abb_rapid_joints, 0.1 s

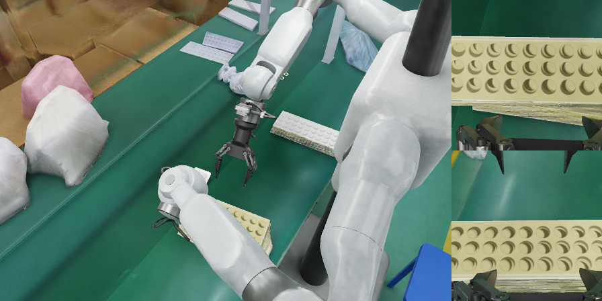R joints 35 70 -88 105 78 -24 -14, 329 188 203, -10 62 -78, 99 16 0, 89. L joints -41 4 85 -116 -16 25 68, 304 343 204, 4 -30 -95, -99 -15 1, 89. Camera 32 686 1031, 34 -55 -76, -85 -53 0
T_ROB_R: MoveAbsJ [34.9,69.7,-87.9,105.2,78.2,-24.3,-13.7], vmax, fine, tool0;
T_ROB_R: g_MoveTo 88.8;
T_ROB_L: MoveAbsJ [-41.0,4.2,84.6,-116.4,-16.1,25.1,67.5], vmax, fine, tool0;
T_ROB_L: g_MoveTo 88.7;

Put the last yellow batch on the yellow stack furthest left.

Stop;
